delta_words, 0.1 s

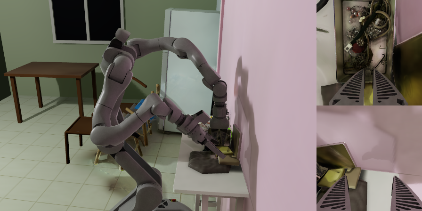R 290 679 1258, 77 63 4, 3 2 -100, 119. L 339 785 1497, 5 100 -1, 97 -5 -24, 22. Base. Camera 821, 0 34 94, 100 0 0

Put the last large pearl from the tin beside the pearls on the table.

R right 0 tipaway 0 L right 1 down 7 near 1 open 1 B500500500
